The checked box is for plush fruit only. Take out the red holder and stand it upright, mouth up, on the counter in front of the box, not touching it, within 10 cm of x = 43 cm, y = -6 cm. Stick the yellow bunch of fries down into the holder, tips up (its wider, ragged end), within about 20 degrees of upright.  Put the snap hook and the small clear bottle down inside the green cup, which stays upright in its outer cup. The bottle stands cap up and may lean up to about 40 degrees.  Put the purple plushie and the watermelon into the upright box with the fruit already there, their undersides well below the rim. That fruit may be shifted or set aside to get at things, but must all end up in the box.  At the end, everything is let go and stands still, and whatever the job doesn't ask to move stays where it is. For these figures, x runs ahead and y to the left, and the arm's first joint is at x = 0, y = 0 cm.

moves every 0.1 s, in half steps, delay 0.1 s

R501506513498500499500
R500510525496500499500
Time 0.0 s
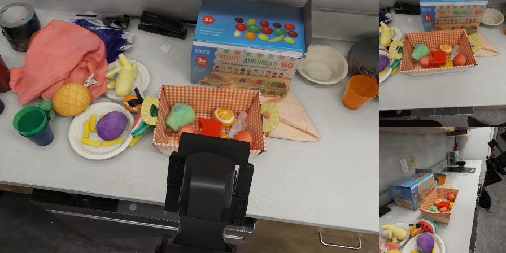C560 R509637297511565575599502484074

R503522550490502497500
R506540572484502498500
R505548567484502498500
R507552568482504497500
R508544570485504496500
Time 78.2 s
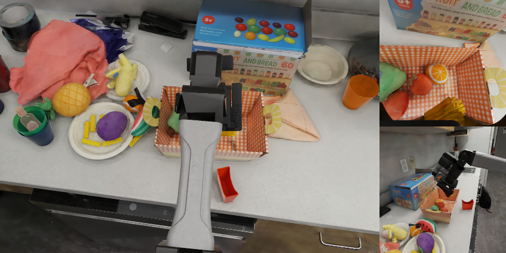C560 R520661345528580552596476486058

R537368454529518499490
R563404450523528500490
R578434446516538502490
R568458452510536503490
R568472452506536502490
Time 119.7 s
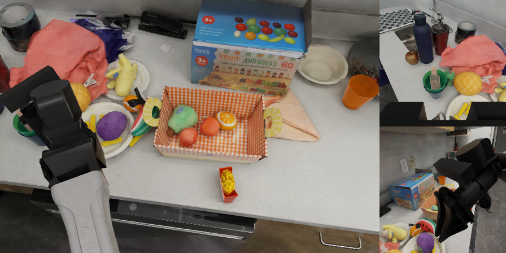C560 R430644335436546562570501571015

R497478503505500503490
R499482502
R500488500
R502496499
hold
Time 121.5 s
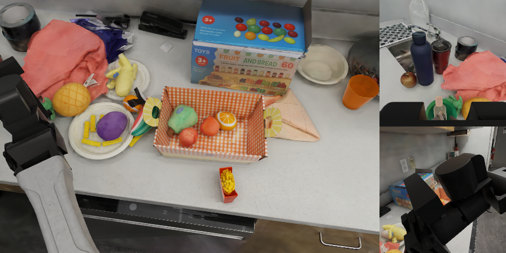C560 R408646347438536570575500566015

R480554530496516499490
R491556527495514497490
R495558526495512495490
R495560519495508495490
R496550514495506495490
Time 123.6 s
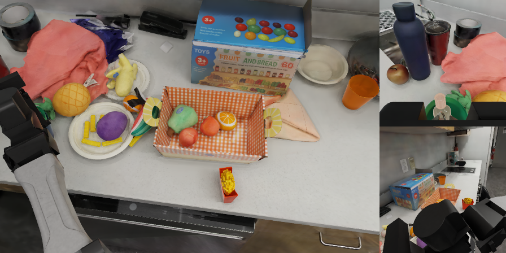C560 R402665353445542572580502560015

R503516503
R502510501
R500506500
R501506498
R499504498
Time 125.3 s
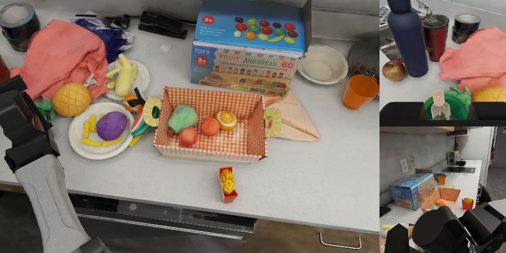C560 R402668353446544572581501559015

R499492502500500500510
R499490502
R499490504
R499492504
R499490502501500502500
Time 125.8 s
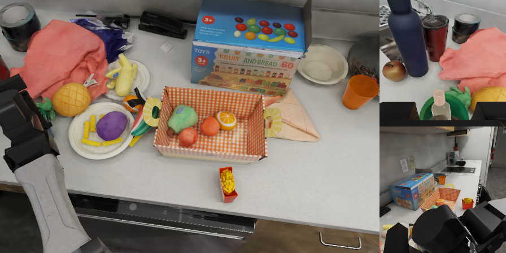C560 R402667353447544572581501559023

R500484500503500503500
R502462499507500504500
R503438495509500506500
R508416492510502509500
R513394491513504512500
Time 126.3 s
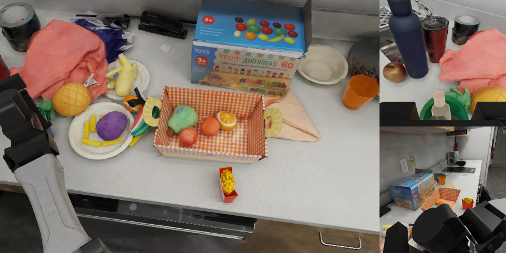C560 R402666353446544572581501559023

R527388493509516513500
R541384494507526514500
R554392500502538517500
R563406504497548518500
R567420503495554517540
R567426503497556518540
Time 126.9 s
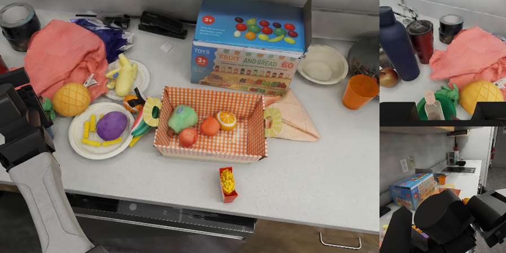C560 R408660352458547578589504545031

R570430502499558518535
R574430501500558516513
R575434499502560515500
R574436501506560516500
R576460501505562512500
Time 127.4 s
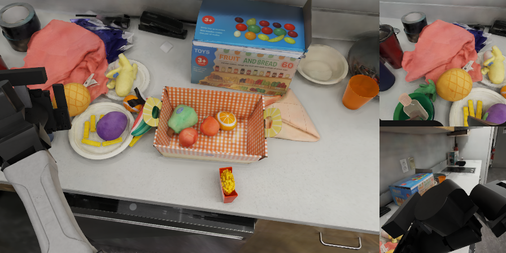C560 R419658352484552584599508514073

R577476499502560509500
R576484503504562507500
R573500507507562506500
R573526507504558501500
R567536503503552497500
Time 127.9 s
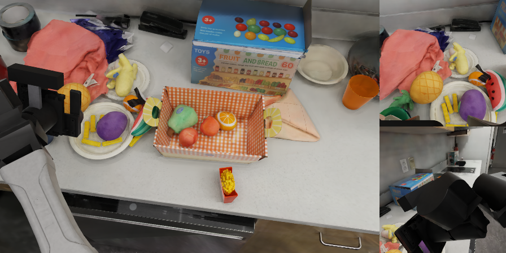C560 R431656350513553584597509480073

R559528505503546497500
R555512504507540498500
R546502508511534499500
R542498505511528499500
R538500504509526498500
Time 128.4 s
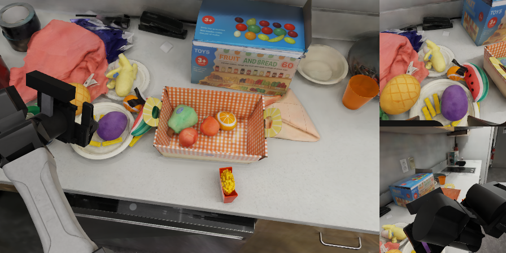C560 R439662349534551579591505458073

R537506501504522499500
R528508503504518499500
R528506505504516499500
R530504504504518499500
R526502503504516499500
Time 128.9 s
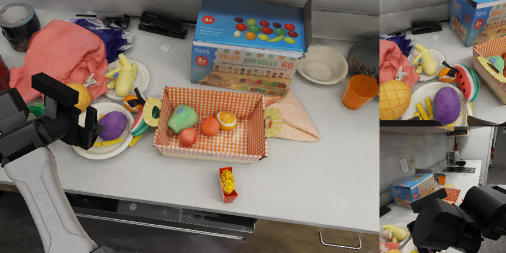C560 R442663348542549576587503450073

R521500508506512502500
R517498506506510502500
R517498506504508501500
R515500506504506501500
R515500506501506502500
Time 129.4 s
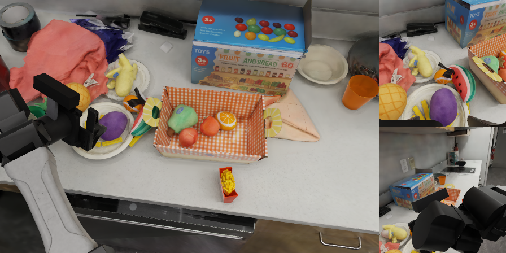C560 R444662349545548575585503447073

R514502504
R510502501
hold
hold
hold
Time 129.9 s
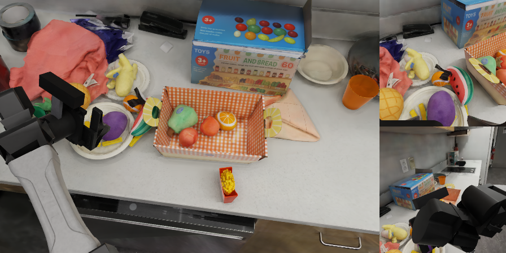C560 R446663349547548574583504445073

hold
R499504504502498501500
R499506510
R510512515500496500500
R518502527503496503500
R529514530500494500500
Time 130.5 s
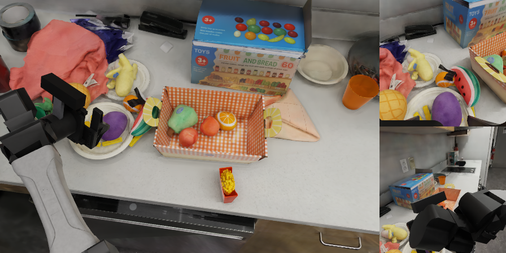C560 R445666353546546576583508445073

R533510533502492501500
R525518521498490499500
R518512511494490498500
R506504502494490498500
R498500501496492499500
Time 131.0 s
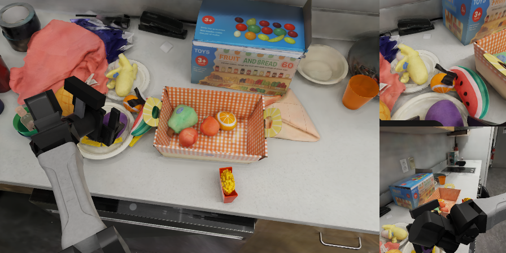C560 R451676360546546576583507445073

R497506495494492498500
R497514495492494498500
R497522495492494498500
R497526495493494496500
R497526495491494496500
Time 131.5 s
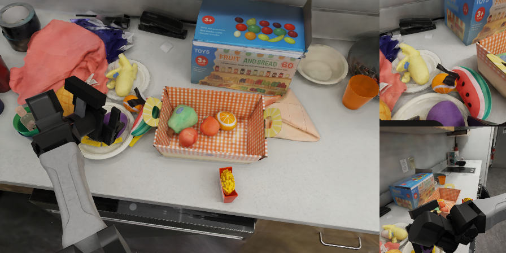C560 R450677360545546576584506446073

R500528494491496496500
R497528495490496497500
R497534495488496497500
R497536495488496497500
R496528499492496498500
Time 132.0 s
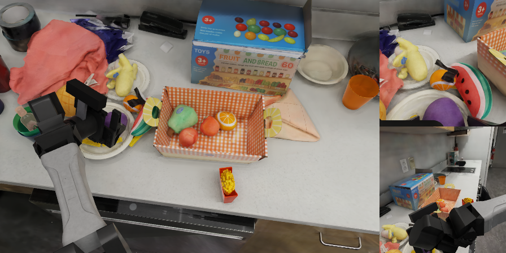C560 R451681359546548575584503446073

R496516501
R496506501
R496506501
R496506501
R496506501
R496506501
R496506501
R498506499
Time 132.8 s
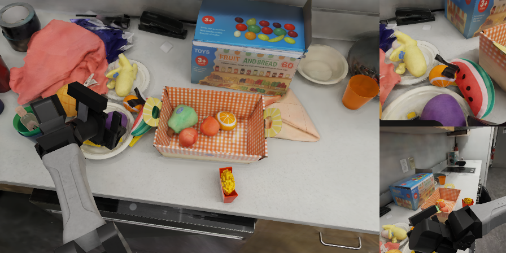C560 R450683359546549574585502447073

R498504499
hold
R500504500
hold
hold
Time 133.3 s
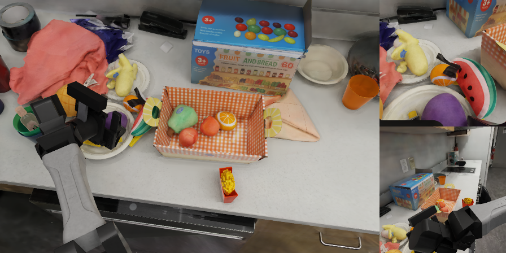C560 R450684359545550574585501448073

hold
hold
hold
R500496500500500500467
R500496500500500500467
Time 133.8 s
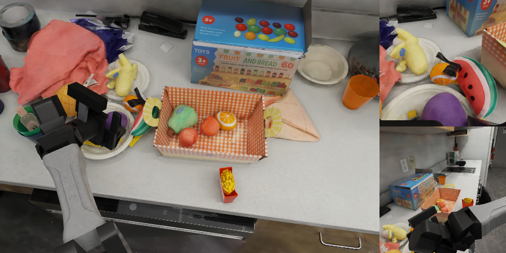C560 R450684359545550574585501448066

R500496500500500500482
R500496500500500500486
R500496500502500501486
R500498500502500501486
R500498500
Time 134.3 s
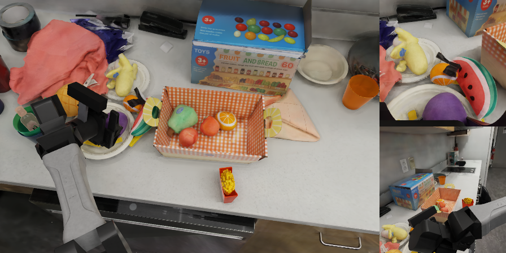C560 R450684359545550574585501448055

R502496499
R501498498
R501500498
R502492499
R501486498502500501490
R501460498507500504490
R502436499511500505490
R503398497516500508490
R503360495524500512490
R507320489531500516490
R507340489527500513490
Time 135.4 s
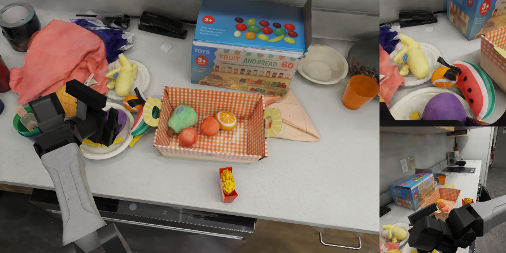C560 R450679360544548576585504448055

R508336484527500513490
R518350480526500513490
R525348476526500513490
R554356475518498509490
R581368476511496505490
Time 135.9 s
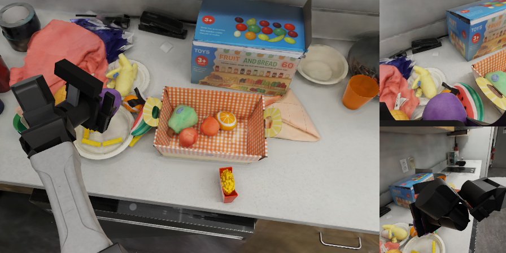C560 R452655358540540582585518450055

R596406480502494501490
R598442480495492495490
R589466478489488493490
R550476482491488494490
R547470479495486497490
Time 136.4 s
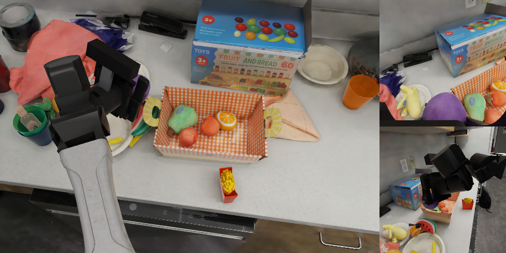C560 R471643357540541582585516450055

R557462472495486495490
R571456467495484495490
R586452471495486495490
R588456473496486493490
R581466476494486492490
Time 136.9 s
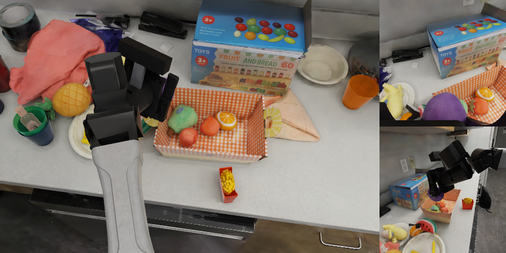C560 R486643355537546581588509454055

R574480476492486492490
R574486478491484494490
R576488479493484494490
R549480480497488495490
R547476477499488496490
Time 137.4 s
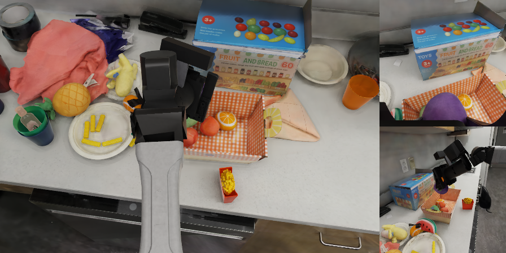C560 R505645354535552578591502458055

R554474477499488496490
R562478475497486495490
R552474476502490494490
R552480474500490494490
R553482472497488495490
